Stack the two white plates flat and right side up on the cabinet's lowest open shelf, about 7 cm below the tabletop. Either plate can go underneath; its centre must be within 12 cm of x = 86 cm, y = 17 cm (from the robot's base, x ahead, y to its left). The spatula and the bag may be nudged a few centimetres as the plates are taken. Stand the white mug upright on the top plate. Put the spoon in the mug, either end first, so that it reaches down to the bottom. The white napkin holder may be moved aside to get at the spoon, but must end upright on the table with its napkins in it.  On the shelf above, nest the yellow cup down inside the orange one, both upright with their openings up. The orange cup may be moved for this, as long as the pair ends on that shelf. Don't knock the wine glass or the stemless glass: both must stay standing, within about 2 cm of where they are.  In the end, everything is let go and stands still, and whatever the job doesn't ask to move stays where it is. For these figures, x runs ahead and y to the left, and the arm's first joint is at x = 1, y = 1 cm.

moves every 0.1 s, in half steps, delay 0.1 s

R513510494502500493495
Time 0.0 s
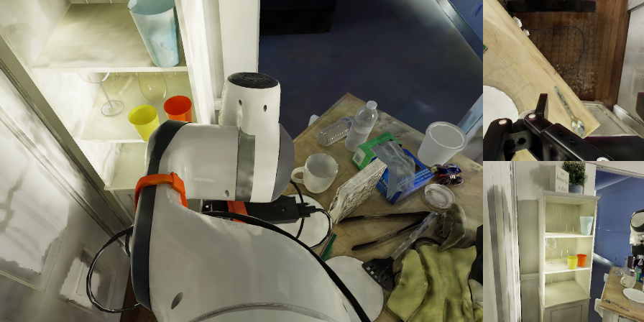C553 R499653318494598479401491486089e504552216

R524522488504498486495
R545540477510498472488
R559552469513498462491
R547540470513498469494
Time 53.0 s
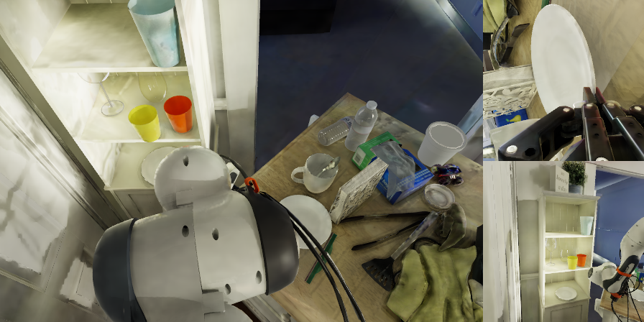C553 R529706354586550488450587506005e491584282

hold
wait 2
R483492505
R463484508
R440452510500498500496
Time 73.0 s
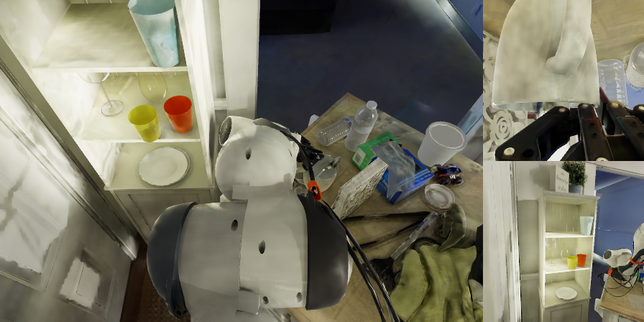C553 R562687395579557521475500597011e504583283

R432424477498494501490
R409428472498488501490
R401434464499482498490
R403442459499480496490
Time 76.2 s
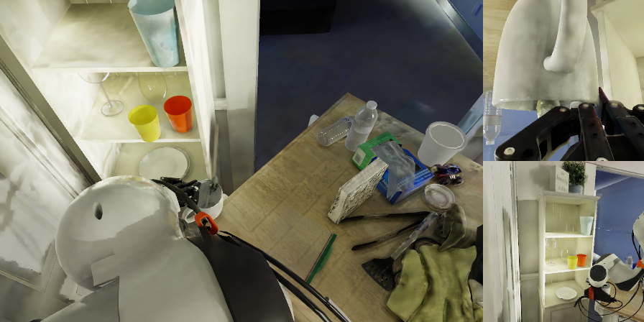C553 R469686369546558567418501557010e485564257

R428472517504480499490
R422478520503480497490
R416482526505480496490
R406486534505476496490
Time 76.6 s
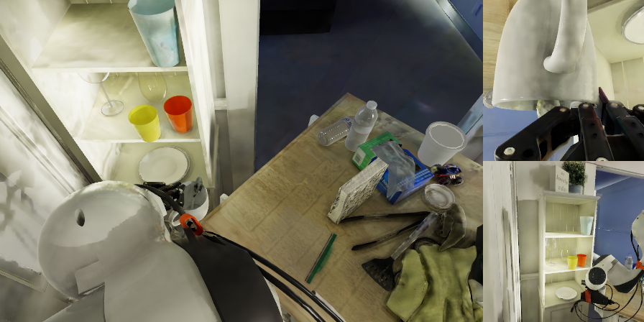C553 R458686367539558571413500549010e483564257

R419484536505480496490
R414486540506480498490
R410488541506480498490
R400488542506476498490
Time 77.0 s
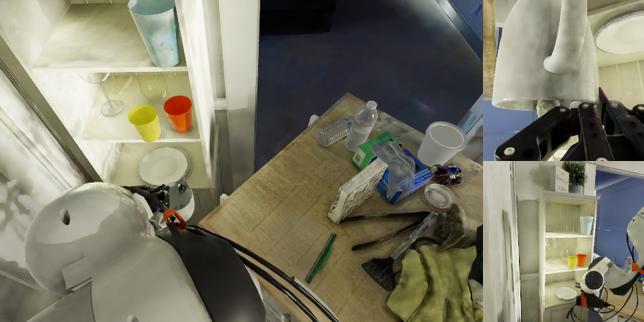C553 R447688367533558574408501540010e480566259

R415486542506480498490
R416488554506480498490
R417492568505478496490
R412494580505474496490
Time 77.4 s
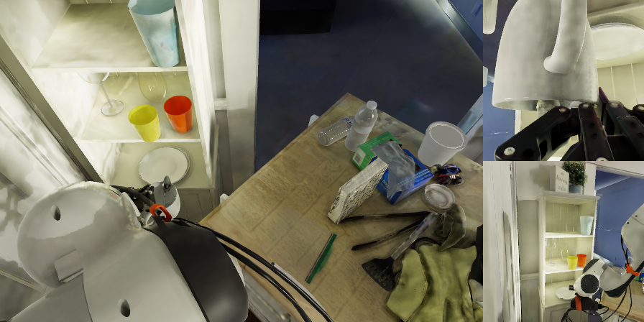C553 R435690369525558577405500531010e477569262

R429492573505478496490
R446492588505480494490
R460492605504480492490
R467492622503478491490
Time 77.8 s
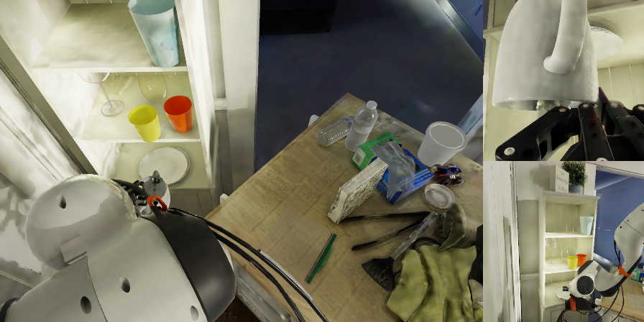C553 R426694375518558580403499522010e475574267

R479490612503480491490
R487492617503482491490
R488494621503482491490
R486492622503482491490
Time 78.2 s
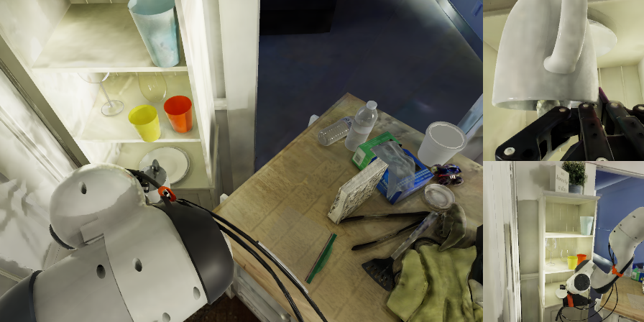C553 R424696386513558580401500516010e474580273

R487492624506484492490
R487492619506488492490
R485488599506490494490
R484488589506490494490
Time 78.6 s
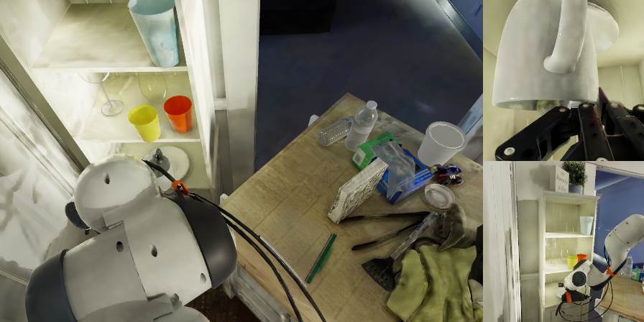C553 R424699398510558581401501512010e474587280

R485486580505492494490
R488486575505492494490
R492486561502494493490
R495490556502494493490
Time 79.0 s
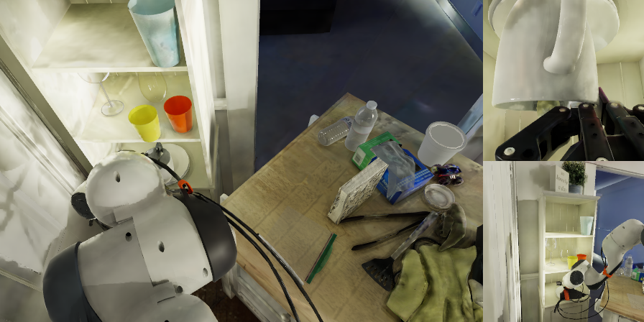C553 R423700405509557582401501510010e474593283

R495492550502496493490
R494494548503496495490
R495496545501496496490
R496494541501496496490
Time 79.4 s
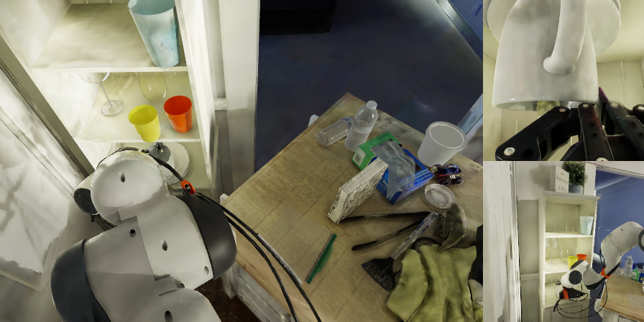C553 R423701409509557582401501510010e474596285

R497498537500496494490
R498502532500496494490
R496500528500496494490
R498498526501496496490
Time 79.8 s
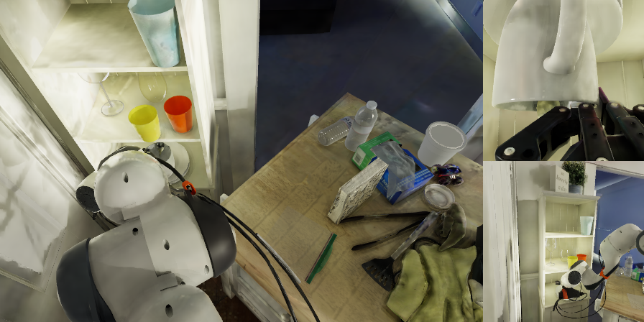C553 R423702411509556582400501510010e474598286

R499496523501496496490
R498496521498496494490
R498496520498496494490
R498494520498496494490
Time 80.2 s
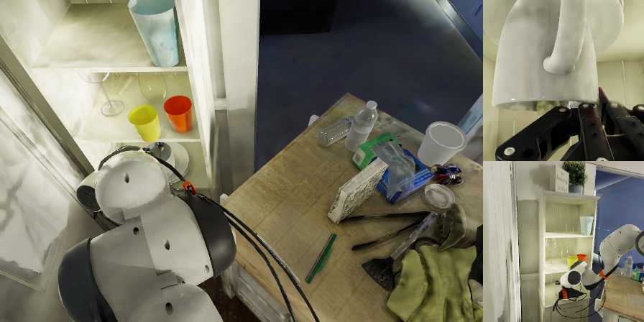C553 R423702412509556582400501510010e474599287

R499494517
R500494515
R499492509
R500492506
